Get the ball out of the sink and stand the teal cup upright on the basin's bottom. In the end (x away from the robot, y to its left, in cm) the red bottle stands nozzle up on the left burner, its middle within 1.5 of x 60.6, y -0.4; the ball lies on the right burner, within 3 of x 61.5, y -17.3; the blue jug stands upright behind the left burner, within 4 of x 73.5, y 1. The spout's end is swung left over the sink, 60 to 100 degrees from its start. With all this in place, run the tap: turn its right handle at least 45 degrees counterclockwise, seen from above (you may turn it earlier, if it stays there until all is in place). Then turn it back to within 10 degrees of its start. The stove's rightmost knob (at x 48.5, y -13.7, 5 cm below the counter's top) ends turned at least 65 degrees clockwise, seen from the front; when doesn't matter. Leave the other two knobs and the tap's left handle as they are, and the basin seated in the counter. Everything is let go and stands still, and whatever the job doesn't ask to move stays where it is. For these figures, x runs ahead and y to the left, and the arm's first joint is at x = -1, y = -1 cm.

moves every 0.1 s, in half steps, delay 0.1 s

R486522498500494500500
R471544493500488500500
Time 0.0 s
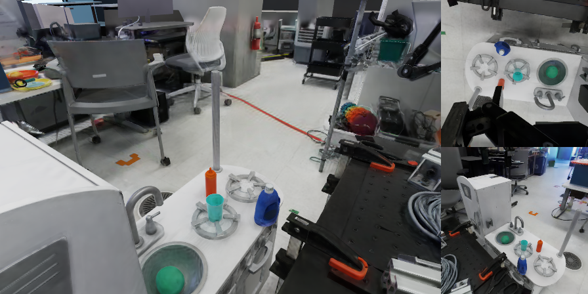C531 R534502358498600501456500410087e623395287

R455568490500480500500
R448584486500476500500
R444592486500474500500
R457568490498480500500
R457566492498480500500
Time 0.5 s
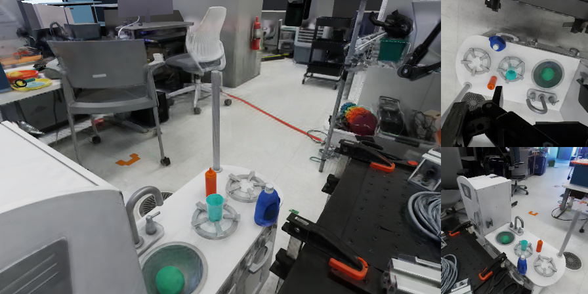C531 R527513356498600502466501406087e615395292

R452564493498478502500
R443570492500476502500
R450556493500482502500
R447562492498480502500
R444566494498478502500
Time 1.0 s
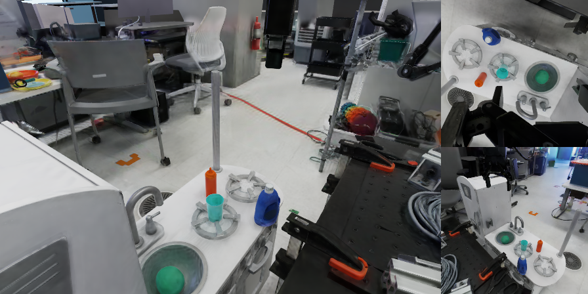C531 R520526353499600502478501403087e605396298

R438574493498476502500
R448560495498482502500
R446564494498482500500
R442568494498480502500
R436576493498476502500
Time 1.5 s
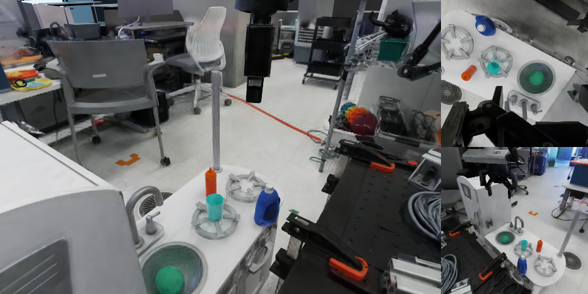C531 R512537352499600501489501401087e593400304

R448562495498480502500
R446566494498480500500
R444570496500478500500
R438576495500476502500
R448562497500480502500
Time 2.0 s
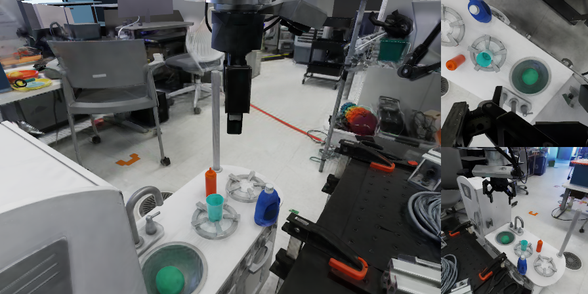C531 R504549349500600500502500400087e582406309

R448568497500480500500
R445570498500478500500
R440578497502474500500
R449564499502478500500
R447568499502478500495
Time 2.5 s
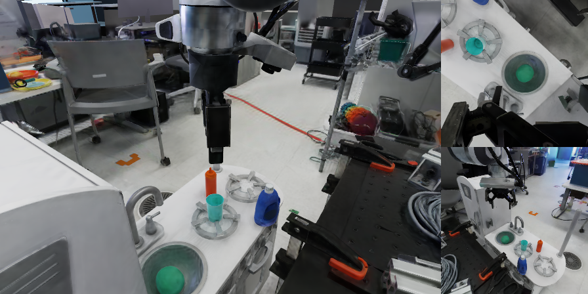C531 R496561347500600499513499401087e571414313

R445572498502476500495
R440578497502474500500
R449564499502480500500
R449570499500478502500
R449576499502476502500
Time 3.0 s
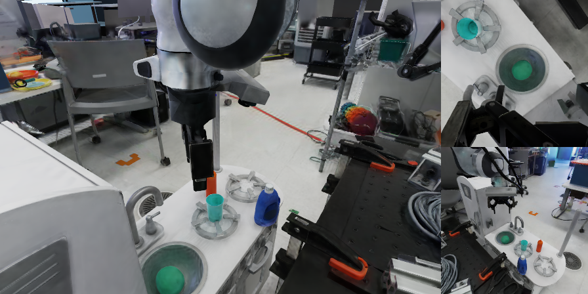C531 R488574345500600500525499403082e561423317

R445584498502474502500
R455568500502480500500
R453574500500480500500
R453578500502476500500
R449588499502474502500
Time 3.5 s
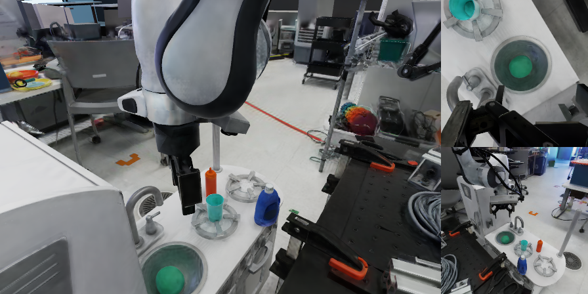C531 R482586344501600499537499407082e554434319

R459572501502478502500
R461578501502484502500
R461584501502488502500
R459592501502488502500
R465576502502490502500
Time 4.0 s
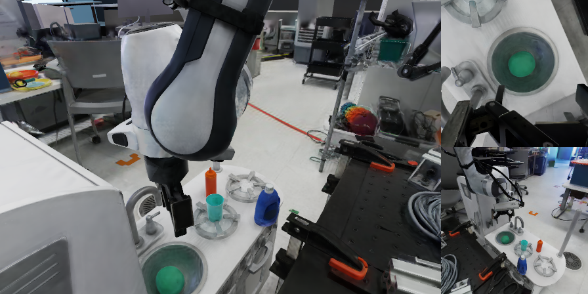C531 R477600343501600499545499411082e548447321

R467582502502492502500
R471582505
R473580505
R475576506
R479556506
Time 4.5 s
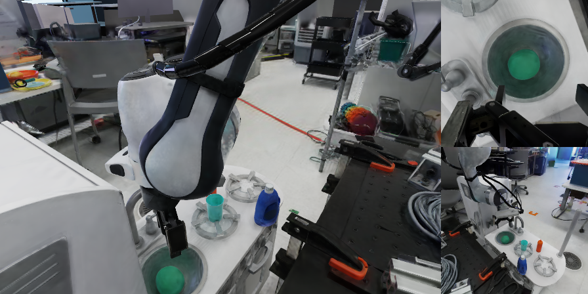C531 R473614342501600499547498412082e544460322

R481546507
R484538507
R486536508
R488534508
R490530508
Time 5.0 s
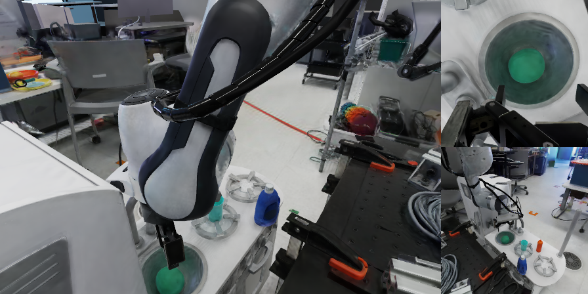C531 R472621342501600499547498412082e543468322

R493528507
R493526507
R493526507
R493522507
R493516507
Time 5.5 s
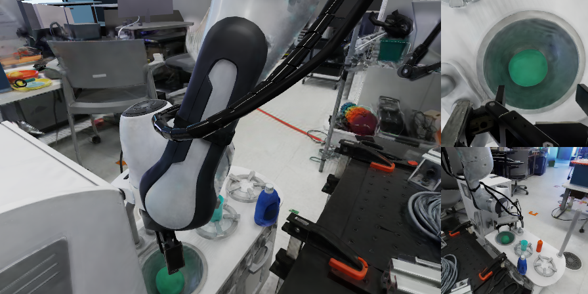C531 R471626342500600498547498412082e542472322

R495510507
R495506507
R495504507
R497504506
R499504504
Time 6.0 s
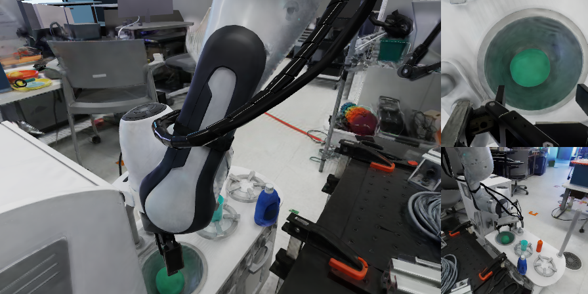C531 R470627342500600499548499412082e542474322

R502504502
hold
hold
hold
hold
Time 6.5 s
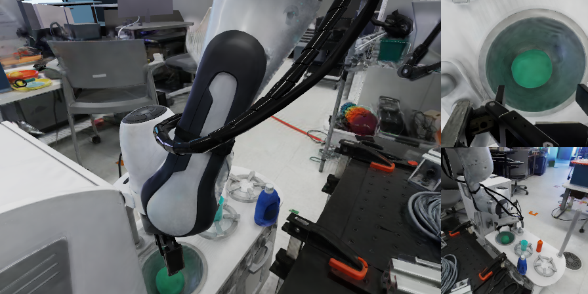C531 R470628342500600500549500413082e542475321

R500522500
R500546500
R500568500
R500580500
R496570501
R493562503
R489550504
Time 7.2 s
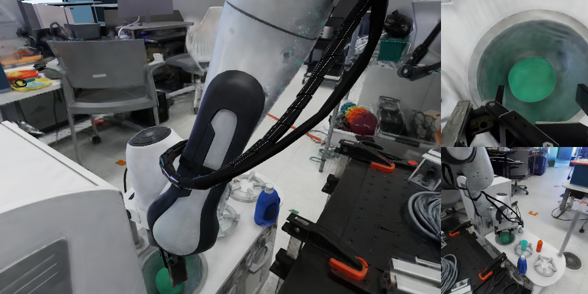C531 R472638342500600500549500413082e542484321

R489538504
R491532503
R493528503
R496522501
R498520502
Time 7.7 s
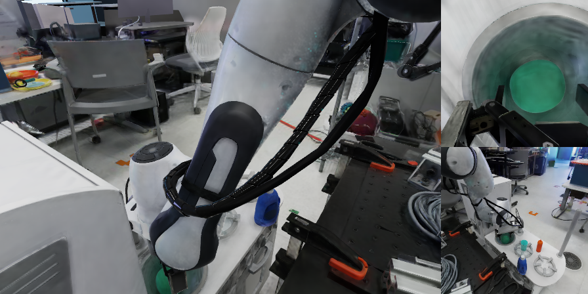C531 R471645342499600500549501413082e543492320

R500518500
R502516500
R502514500
R502514500
R502512500
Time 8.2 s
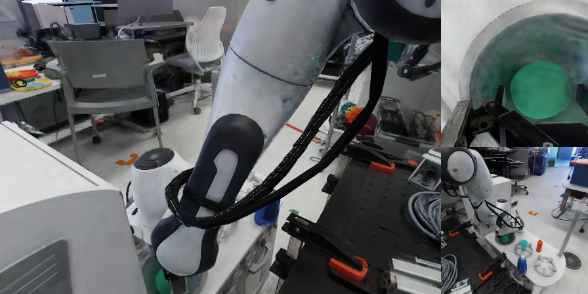C531 R470647343498600501549501413082e544496320

R502510498
R504506499
R504504499
R504502499497502495500
R504500499497502493460
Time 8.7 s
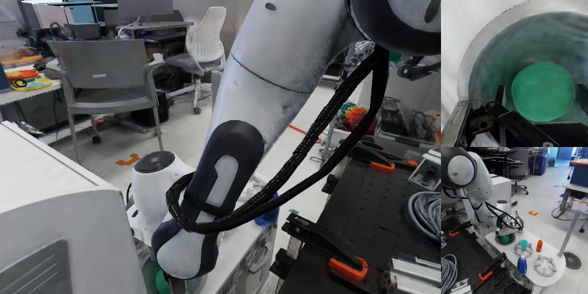C531 R470649343498600501549502413082e544497320

R504500499499502496460
R501500496498502498460
R501500496498502500460
R501502494498502500460
R501502496498502500460
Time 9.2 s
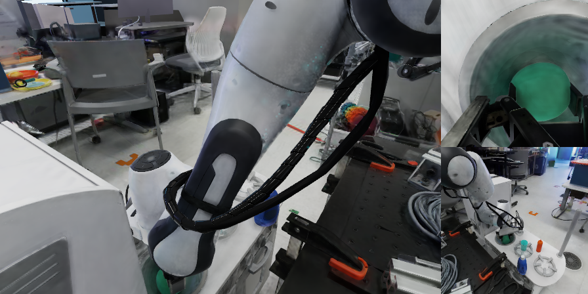C531 R470649343500600501549500413057e544498320

R501502496498502500460
R501500496498502500460
R501500496
hold
hold
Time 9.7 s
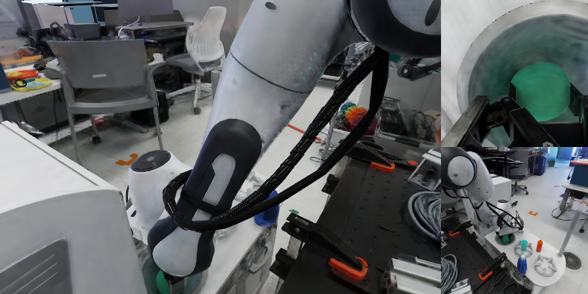C531 R471649343501600500549500413057e544497320

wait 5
R502490500
R504480499
R504464499
R504448499
R506420499
R508400499
R520374512
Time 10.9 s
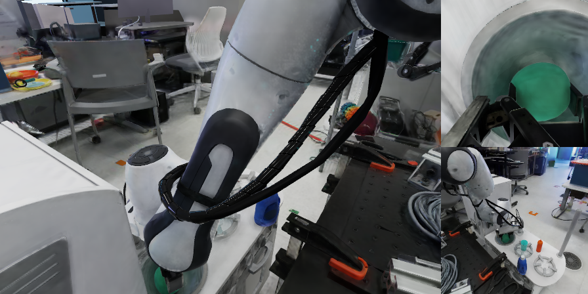C531 R469645343501600500549499413057e543493320

R534356524
R559356553
R580362575500498500490
R595374592
R602384598
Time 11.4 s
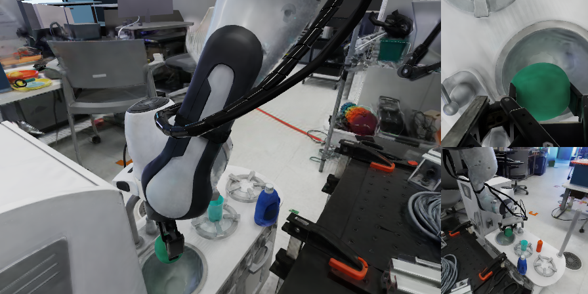C531 R472625351500600500547500412057e544473325

R596402586
R585418572500494500490
R574430562502492502490
R552448538502492502490
R551462542502494502490
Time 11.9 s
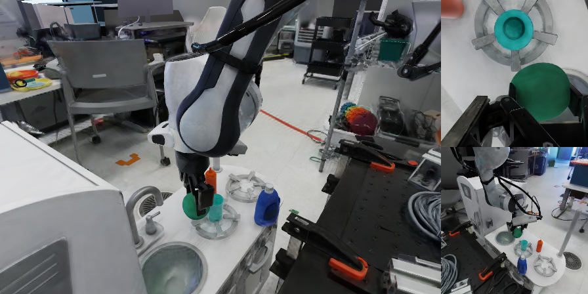C531 R486612369501600499548499412057e552459335

R552470550502494502490
R560474564502494502490
R548476551502494502490
R551478558504494503490
R550478560504494503490
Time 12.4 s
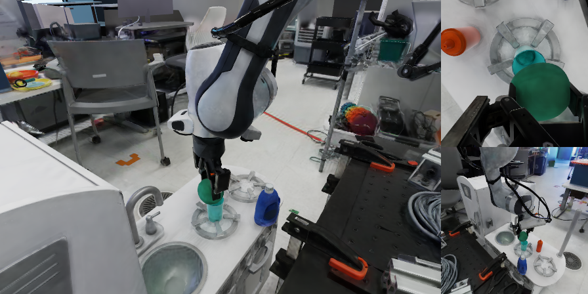C531 R494609380501600498548498412057e557456341

R555480567504494501490
R543480553504494503490
R547488557502494502490
R546494563502494502490
R550500574502494500490
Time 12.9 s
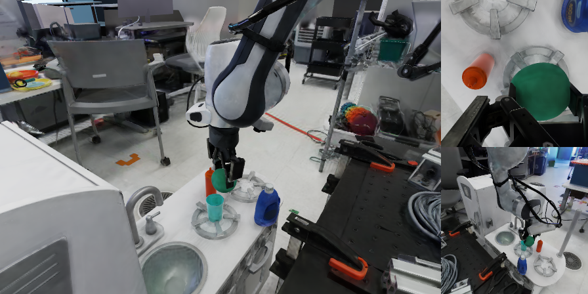C531 R503609390501600499549498413057e562457346

R538500560504494501490
R536514561502494500490
R536526561502494500490
R540536570502494500490
R530532558
